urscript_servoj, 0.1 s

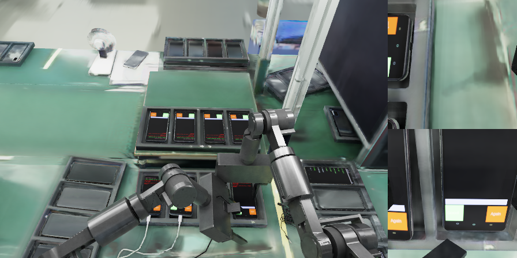R joints 158 -107 -86 -36 -10 104 12, 590 -122 55, 0 1 -100, 0 -100 -1, 90. L joints -122 -105 147 -77 -39 70 30, 483 -117 53, 1 -64 -77, -100 1 -1, 94. Camera 23 47 914, 71 -2 -71, 0 -100 3
servoj([2.7538, -1.8736, -1.4955, -0.6204, -0.1829, 1.8109, 0.2068]) # right
rq_move(12) # right
servoj([-2.1290, -1.8242, 2.5600, -1.3365, -0.6757, 1.2231, 0.5303]) # left
rq_move(0) # left

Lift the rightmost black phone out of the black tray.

servoj([2.7303, -1.8237, -1.5312, -0.6848, -0.1304, 1.8536, 0.1799]) # right
